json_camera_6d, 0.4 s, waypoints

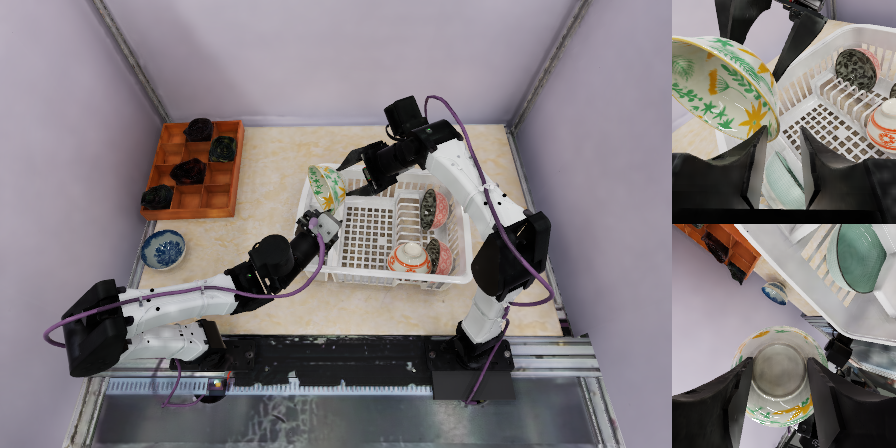R 23 -99 835, -64 21 74, 40 91 8, 52. L -6 -14 812, 62 -69 38, 76 65 -5, 30. Camera 947, -3 -48 -87
{"right": {"position": [0.023, -0.099, 0.835], "rotation": [0.655, -0.343, 0.673, 0.396, 0.915, 0.080], "gripper": 0.052}, "left": {"position": [-0.006, -0.014, 0.812], "rotation": [0.212, -0.318, -0.924, 0.757, 0.651, -0.050], "gripper": 0.030}}

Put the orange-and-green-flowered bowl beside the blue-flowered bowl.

{"right": {"position": [0.024, -0.099, 0.835], "rotation": [0.656, -0.349, 0.669, 0.401, 0.912, 0.084], "gripper": 0.011}, "left": {"position": [-0.002, -0.024, 0.805], "rotation": [0.178, -0.300, -0.937, 0.766, 0.640, -0.059], "gripper": 0.017}}
